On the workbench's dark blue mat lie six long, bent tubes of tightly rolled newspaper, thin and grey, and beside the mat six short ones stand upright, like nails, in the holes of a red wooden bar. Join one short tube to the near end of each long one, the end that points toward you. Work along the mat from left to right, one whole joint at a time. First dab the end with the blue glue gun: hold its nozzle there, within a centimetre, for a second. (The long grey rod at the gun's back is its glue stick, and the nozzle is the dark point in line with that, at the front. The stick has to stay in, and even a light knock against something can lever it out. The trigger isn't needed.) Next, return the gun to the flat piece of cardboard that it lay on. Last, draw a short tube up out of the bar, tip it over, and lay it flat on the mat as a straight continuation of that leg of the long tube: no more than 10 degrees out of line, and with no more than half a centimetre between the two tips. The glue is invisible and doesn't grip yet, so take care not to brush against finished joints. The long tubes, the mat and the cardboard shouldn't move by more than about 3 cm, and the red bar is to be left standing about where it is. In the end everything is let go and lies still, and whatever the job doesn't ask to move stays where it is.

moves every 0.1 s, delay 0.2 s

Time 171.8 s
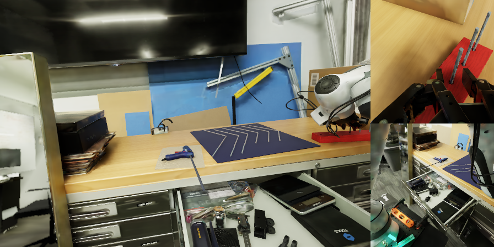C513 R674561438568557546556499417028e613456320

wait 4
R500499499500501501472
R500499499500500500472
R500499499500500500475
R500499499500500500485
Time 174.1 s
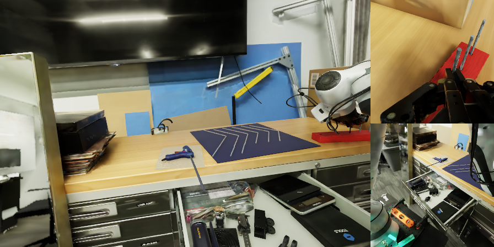C513 R674558437568557546555500417003e612454318

R499487495
R498480495
R498473495
R488474495504504506497
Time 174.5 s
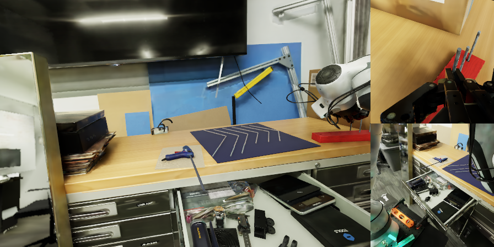C513 R674552437569557546555500417003e611451316

R478479494509507511497
R469490493512510515497
R464499492514513517497
R463504492515515518497
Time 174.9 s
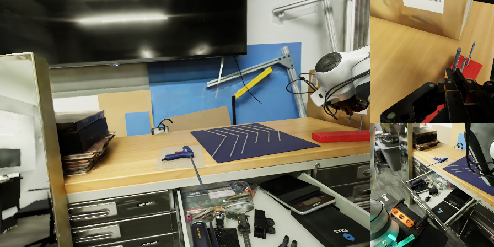C513 R671544437567558546552507415003e610448312

R463506492515516518497
R463506493515517518497
R463505493515517518497
R464504493515518518497
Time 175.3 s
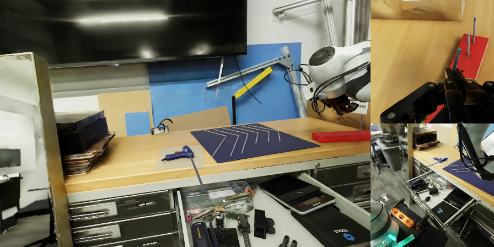C513 R660544437563563546538527411003e608445310

R464504493515518518497
R465504493515519518497
R464504493514519518497
R464504493514519518497
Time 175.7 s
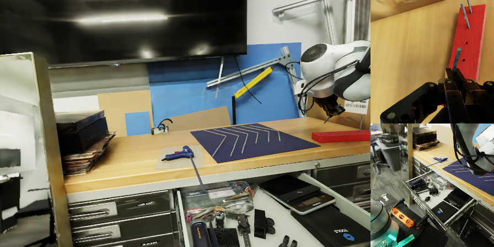C513 R649545436558567546517545412003e605444308

R464503493513519518497
R465503493513519518497
R465503493513520518497
R465503494512520518497
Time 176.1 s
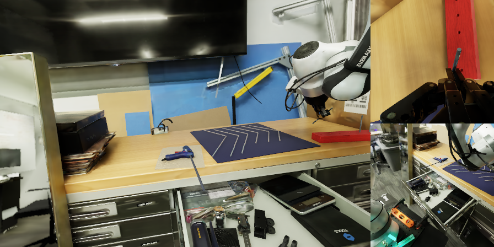C513 R639546435553571546492558419003e603443307

R465504494512520518497
R465504494511520517497
R465504494511521517497
R465504494511521517497
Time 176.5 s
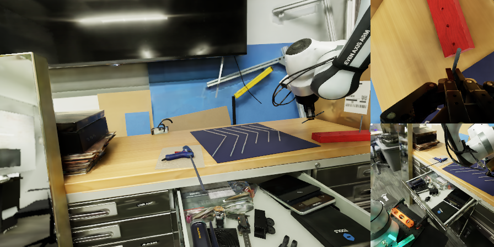C513 R628547435548575545467563430003e601441305

R465503494511521517497
R465503493510521517497
R465503493509521517497
R466503493509522517497
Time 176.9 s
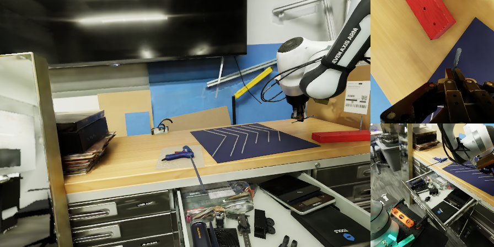C513 R617548434543578545444562445003e599441305

R466503493509522517497
R466503493508522517497
R466504494508522517497
R466504494507523517497
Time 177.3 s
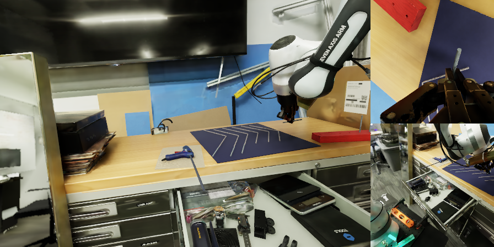C513 R607548433537581545424554464003e597440304

R466504494507523517497
R465504494507523516497
R466504494506523516497
R466504493506523516497
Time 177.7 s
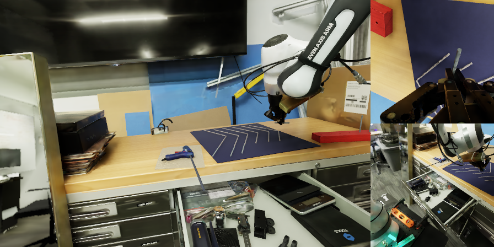C513 R596549433531584544410541486003e595440304

R466504493505523516497
R467504494505523516497
R469504494504522515497
R477504495503517511497
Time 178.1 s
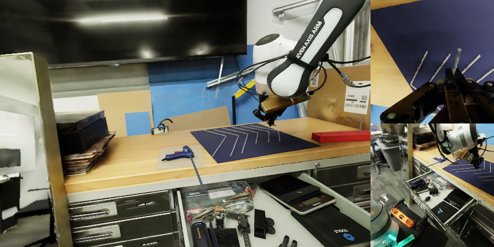C513 R585550432526586543404525508003e593440304

R480504495502515510497
R483504496501514509497
R484504496501513508497
R485504497501511507497
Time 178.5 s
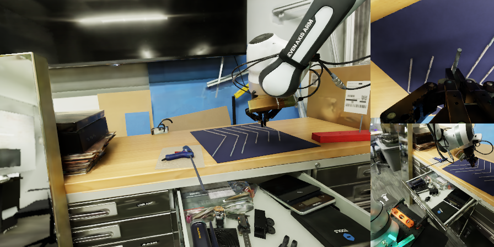C513 R578550431522588543404512524003e591440304

R488504497501509505497
R489504498500508505497
R489504498500508505497
R488505498500508505497
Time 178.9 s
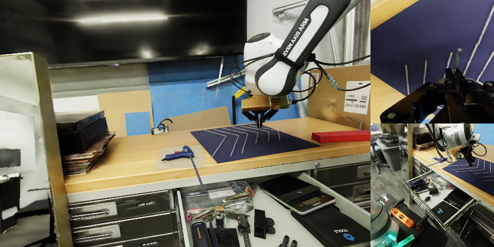C513 R574550431520588543406505533003e591440304

R489505498500507504497
R491504499500506503497
R494504499500504502497
R496504499499503501497
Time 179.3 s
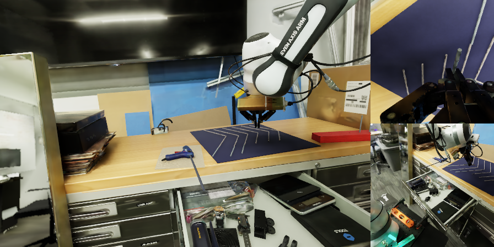C513 R572550430518589542407501538003e590440304

R497504500
R497504500
R497504500
R498504500
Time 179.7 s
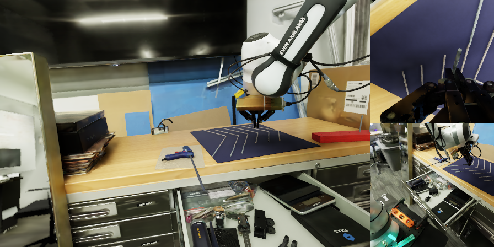C513 R571550430518589542408500539003e590440304

R499504500
R500504500
R500502501
R500501502
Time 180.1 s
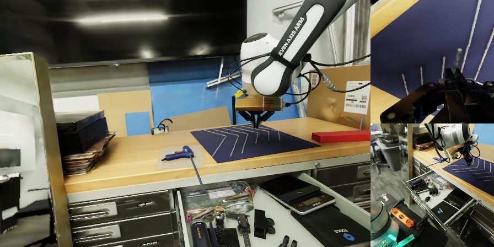C513 R570551430518589542409500540003e590440304

R500500503
R500499503
R500499502
hold
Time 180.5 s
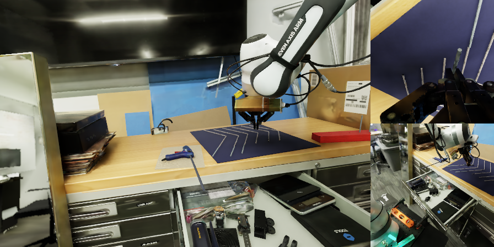C513 R570551430519589541409500541003e590441305

hold
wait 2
R500511500
R499522500
R499533500501500500497
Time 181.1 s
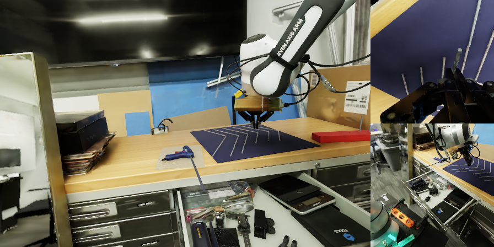C513 R570551430519589541409500541003e590441305

R500537501
R500532503503499499497
R500527504504499500497
R500521505504498500497
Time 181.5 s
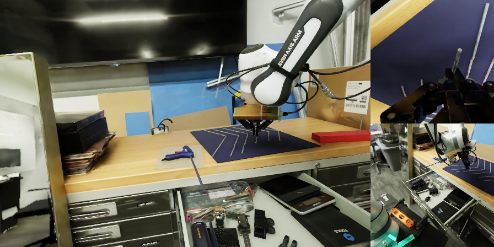C513 R570560429519590539409501542003e590443309

R499517505504498500497
R500511505503498500497
R499509505503498500497
R500507505503498501497
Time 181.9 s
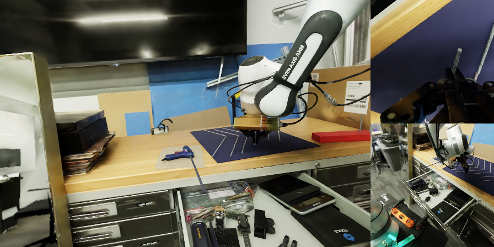C513 R570567429520589540409502542003e589446312

R500507505503498501497
R501507506503498501497
R501507507503498500497
R501506508503498500497
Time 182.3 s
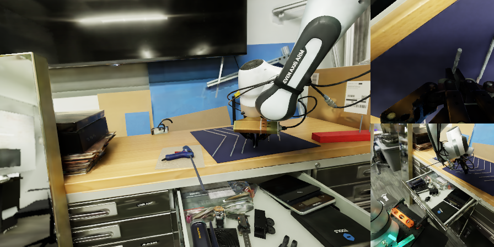C513 R570570429520589540409501542003e589447314

R501504509503498500497
R501503508503498501497
R501501506503498501497
R500501505502498501497
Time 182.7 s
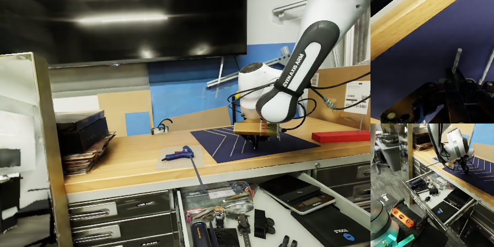C513 R571571431520589540410501543003e589448315

R500501504502498501497
R500501504502498501497
R500501503
R500501502
